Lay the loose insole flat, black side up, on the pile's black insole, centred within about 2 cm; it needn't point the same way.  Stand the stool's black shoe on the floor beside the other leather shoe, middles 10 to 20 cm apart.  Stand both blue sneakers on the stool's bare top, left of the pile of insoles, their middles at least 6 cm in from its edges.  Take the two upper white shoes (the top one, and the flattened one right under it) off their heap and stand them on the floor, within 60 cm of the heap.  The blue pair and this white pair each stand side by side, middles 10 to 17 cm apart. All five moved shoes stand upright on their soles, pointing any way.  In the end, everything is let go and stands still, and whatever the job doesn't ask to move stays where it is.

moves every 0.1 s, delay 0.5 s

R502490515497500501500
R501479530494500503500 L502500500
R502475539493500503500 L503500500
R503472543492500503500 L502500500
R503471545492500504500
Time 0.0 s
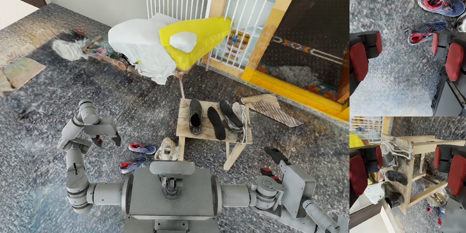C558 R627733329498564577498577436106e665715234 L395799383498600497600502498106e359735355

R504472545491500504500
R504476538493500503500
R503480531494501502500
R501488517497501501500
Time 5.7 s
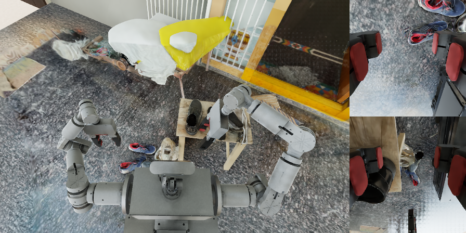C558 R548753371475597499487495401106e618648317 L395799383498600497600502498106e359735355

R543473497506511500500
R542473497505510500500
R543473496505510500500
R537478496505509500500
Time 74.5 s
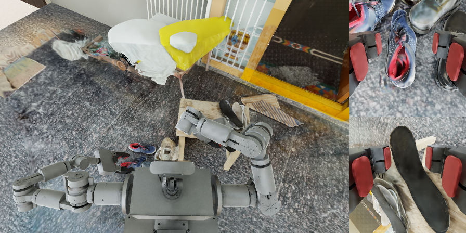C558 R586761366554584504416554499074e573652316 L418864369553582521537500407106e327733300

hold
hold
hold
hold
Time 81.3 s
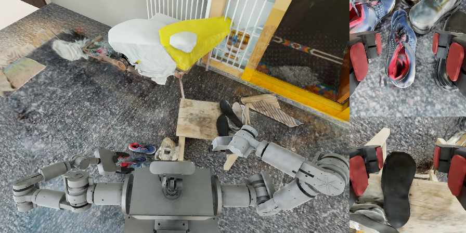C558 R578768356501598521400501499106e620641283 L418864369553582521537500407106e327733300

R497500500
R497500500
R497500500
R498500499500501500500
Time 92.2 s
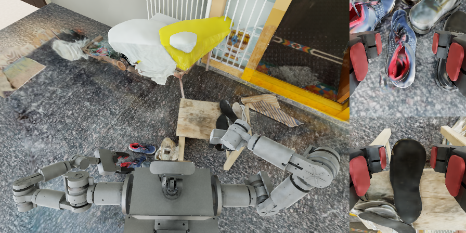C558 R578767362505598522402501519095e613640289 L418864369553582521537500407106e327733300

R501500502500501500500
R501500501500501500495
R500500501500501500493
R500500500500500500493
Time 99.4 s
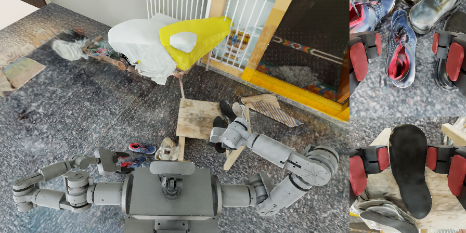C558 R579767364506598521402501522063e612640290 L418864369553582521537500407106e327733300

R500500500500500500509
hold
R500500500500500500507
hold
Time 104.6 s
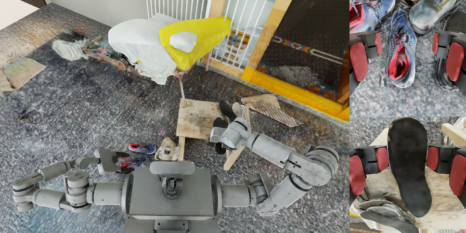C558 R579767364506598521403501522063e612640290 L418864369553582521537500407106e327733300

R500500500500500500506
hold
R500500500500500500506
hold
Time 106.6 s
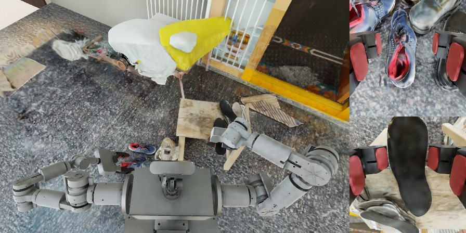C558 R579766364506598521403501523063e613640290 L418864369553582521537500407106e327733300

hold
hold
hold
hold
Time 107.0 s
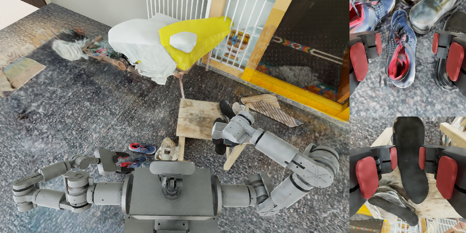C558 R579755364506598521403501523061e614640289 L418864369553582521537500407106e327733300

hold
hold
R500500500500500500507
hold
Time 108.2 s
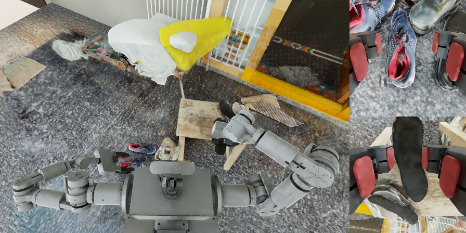C558 R578754364506598521403501523061e614640288 L418864369553582521537500407106e327733300

R500500500500500500506
hold
hold
hold
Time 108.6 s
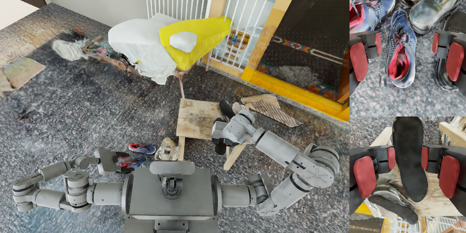C558 R578754364506598521403501523057e614640288 L418864369553582521537500407106e327733300

hold
hold
hold
R500500500500500500506
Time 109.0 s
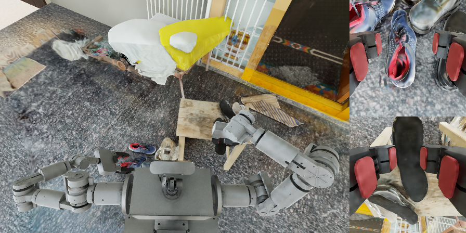C558 R578754364506598521403501523057e614640288 L418864369553582521537500407106e327733300

hold
hold
hold
hold
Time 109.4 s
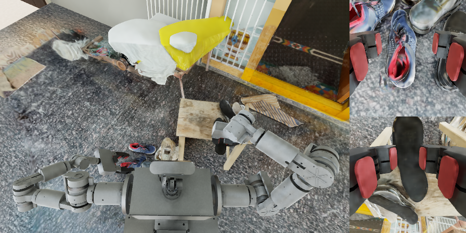C558 R578754364506598521403501523058e614640288 L418864369553582521537500407106e327733300

hold
hold
hold
hold
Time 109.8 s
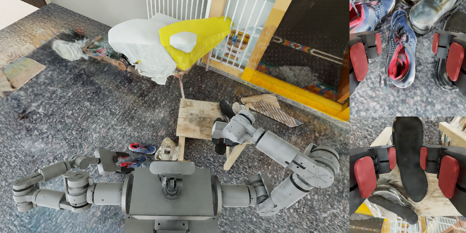C558 R578754365506598521403501523060e614640288 L418864369553582521537500407106e327733300

hold
hold
R500500500500500500505
hold
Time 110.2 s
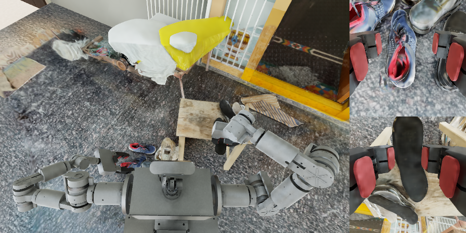C558 R578754365506598521403501523063e614640288 L418864369553582521537500407106e327733300

hold
R500500500500500500506
hold
hold
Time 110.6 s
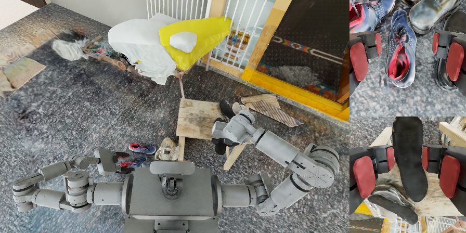C558 R578754365506598521403501523063e614640288 L418864369553582521537500407106e327733300

R500500500500500500505
hold
hold
hold
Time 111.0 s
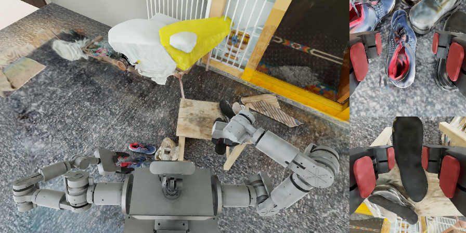C558 R578754365506598521403501523058e614640288 L418864369553582521537500407106e327733300

R500500500500500500505
hold
hold
hold
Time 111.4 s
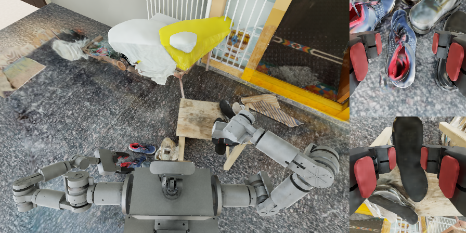C558 R578754365506598521403501523057e614640288 L418864369553582521537500407106e327733300

hold
hold
hold
R500500500500500500506
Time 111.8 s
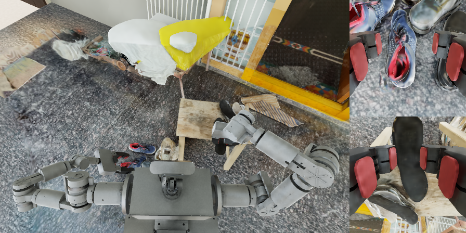C558 R578754365506598521403501523058e614640288 L418864369553582521537500407106e327733300

hold
hold
hold
hold
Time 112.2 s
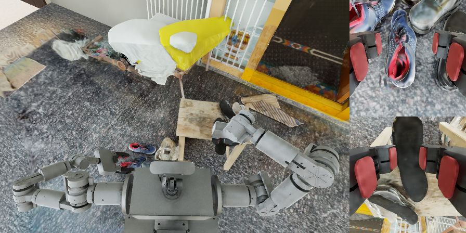C558 R578754365506598521403501523053e614640288 L418864369553582521537500407106e327733300

hold
hold
hold
hold
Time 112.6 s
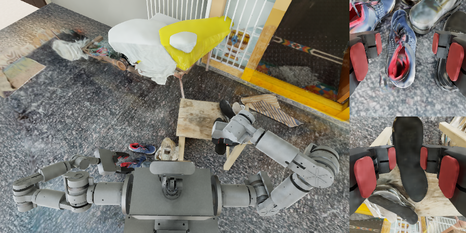C558 R578754365506598521403501523061e614640288 L418864369553582521537500407106e327733300

hold
hold
hold
hold
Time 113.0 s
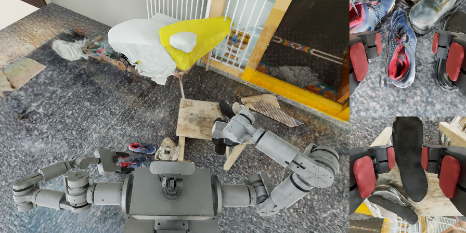C558 R578754364506598521403501523063e614640288 L418864369553582521537500407106e327733300

hold
hold
hold
hold
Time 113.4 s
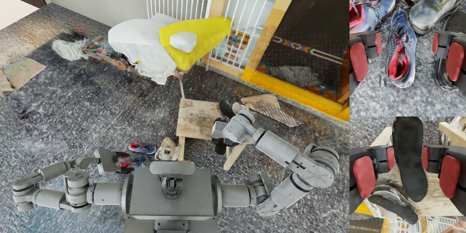C558 R578754364506598521403501523063e614640288 L418864369553582521537500407106e327733300

hold
R500500500500500500505
hold
hold
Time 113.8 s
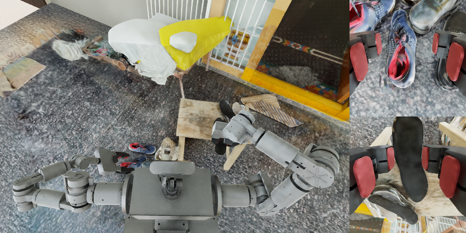C558 R578754364506598521403501523060e614640288 L418864369553582521537500407106e327733300

hold
hold
hold
hold
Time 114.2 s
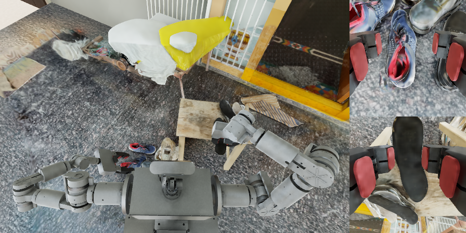C558 R578754364506598521403501523059e614640288 L418864369553582521537500407106e327733300

R500500500500500500507
hold
hold
hold
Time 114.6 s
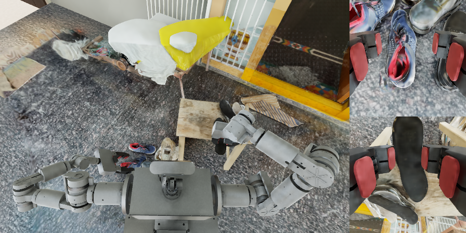C558 R578754364506598521403501523061e614640288 L418864369553582521537500407106e327733300

hold
hold
hold
R500500501500500500505
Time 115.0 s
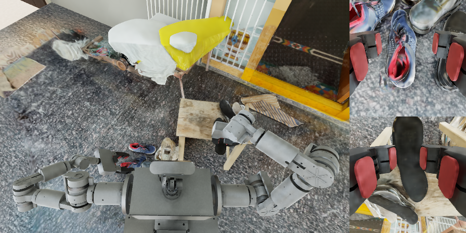C558 R578754364506598521403501523055e614640288 L418864369553582521537500407106e327733300

hold
hold
hold
hold
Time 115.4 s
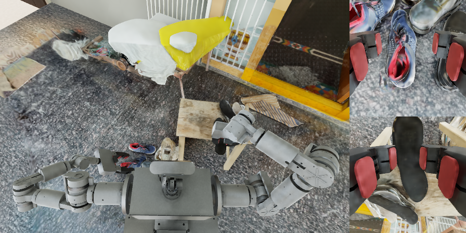C558 R578754364506598521403501523059e614640288 L418864369553582521537500407106e327733300

hold
hold
R500500500500500500505
hold
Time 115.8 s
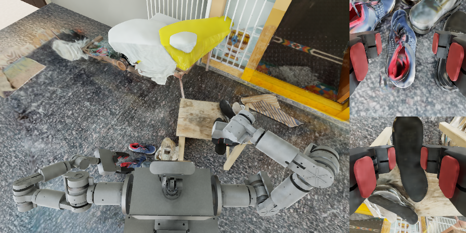C558 R578754364506598521403501523059e614640288 L418864369553582521537500407106e327733300

hold
hold
hold
hold
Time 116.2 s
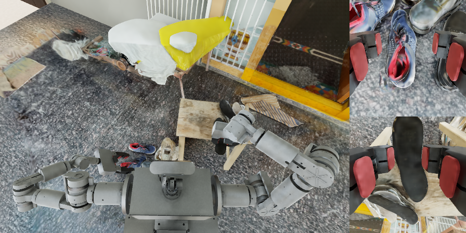C558 R578754364506598521403501523063e614640288 L418864369553582521537500407106e327733300

hold
R500500500500500500506
hold
hold
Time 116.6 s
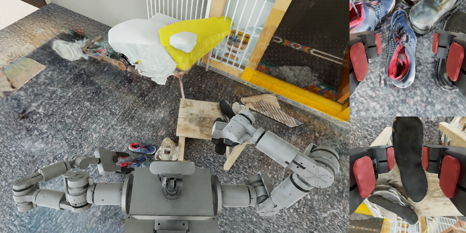C558 R578754365506598521403501523062e614640288 L418864369553582521537500407106e327733300

hold
hold
hold
hold
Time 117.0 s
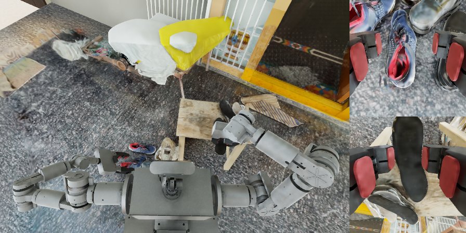C558 R578754365506598521403501523060e614640288 L418864369553582521537500407106e327733300

hold
hold
R500500499500500500540
R500500500500500500540
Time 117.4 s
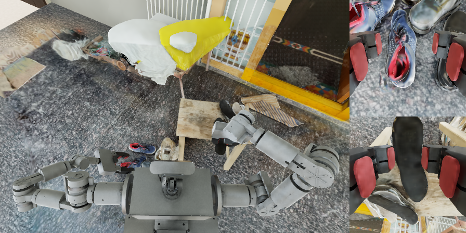C558 R578754365506598521403501523058e614640288 L418864369553582521537500407106e327733300

R500500500500500500514
hold
hold
hold
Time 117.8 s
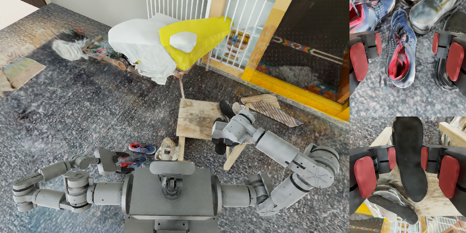C558 R578754365506598521403501523059e614640288 L418864369553582521537500407106e327733300

hold
hold
R500506499500499500500
R500512498501498501500
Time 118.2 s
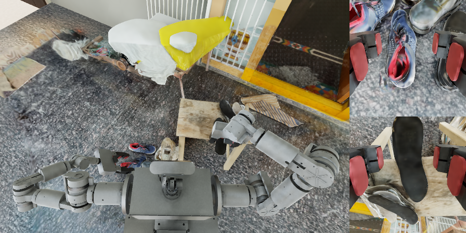C558 R578754365506598521403501523106e614640288 L418864369553582521537500407106e327733300

R500513497
R500513497500499502500
R500513498e510502503
R500513499500499501500
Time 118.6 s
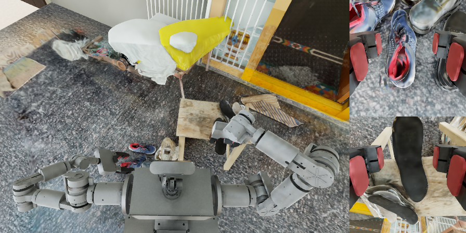C558 R578754365506598521403501523106e614640288 L418864369553582521537500407106e327733300

R500513500
R500509500
R500509500
R500512500
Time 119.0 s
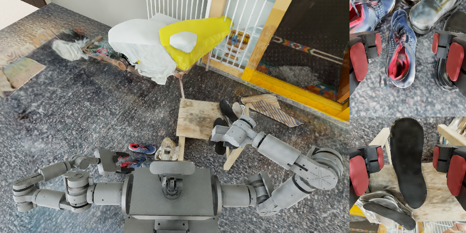C558 R578760363503597522402498520106e616640287 L418864369553582521537500407106e327733300

R500509500
R500503500
hold
R500500500500500500495
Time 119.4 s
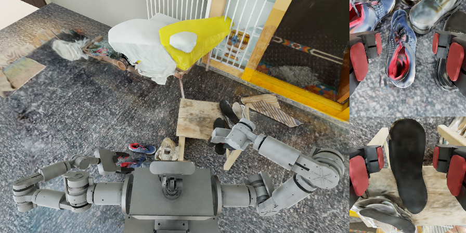C558 R578765363502597523402498519106e618640288 L418864369553582521537500407106e327733300

R500500500500500500495
R500500500500500500495
R500500500500500500495
R500500500500500500495
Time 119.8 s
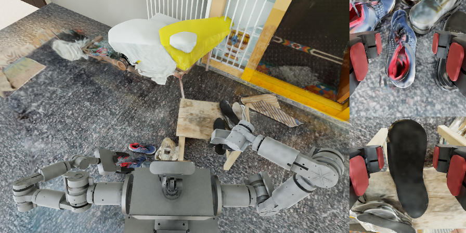C558 R578768363502597523402497519106e618640288 L418864369553582521537500407106e327733300

R500500500500500500495
R500500500500500500495
R500500500500500500495
R500500500500500500495
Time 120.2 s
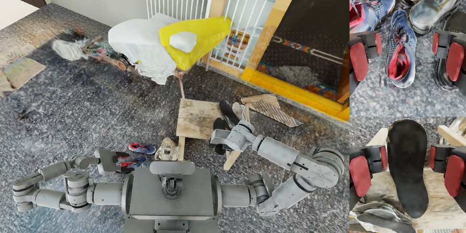C558 R578768363502597523402497519094e618640288 L418864369553582521537500407106e327733300

R500500500500500500495
R500500500500500500495
R500500500500500500495
R500500500500500500495
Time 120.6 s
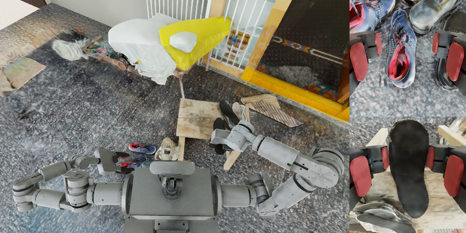C558 R578768363502597523402497519081e618640288 L418864369553582521537500407106e327733300

R500500500500500500495
R500500500500500500495
R500500500500500500495
R500500500500500500495
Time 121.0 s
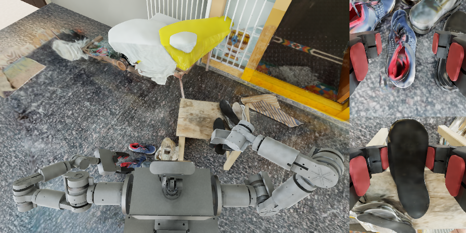C558 R578768363502597523402497519074e618640288 L418864369553582521537500407106e327733300

R499500500500500500495
R500500500500500500495
R500500500500500500495
R500500500500500500495
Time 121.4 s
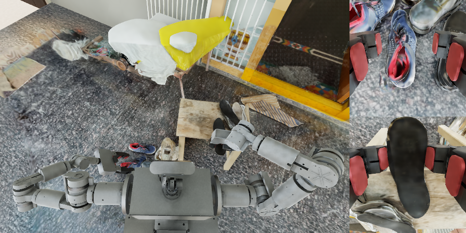C558 R578768363502597523402497519057e618640288 L418864369553582521537500407106e327733300

R500500500500500500495
R500500500500500500495
R500500500500500500495
R500500500500500500495
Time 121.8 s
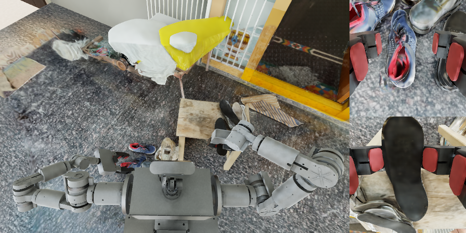C558 R578768363502597523402498519045e618640289 L418864369553582521537500407106e327733300

R500500500500500500495
R500500500500500500509
hold
hold
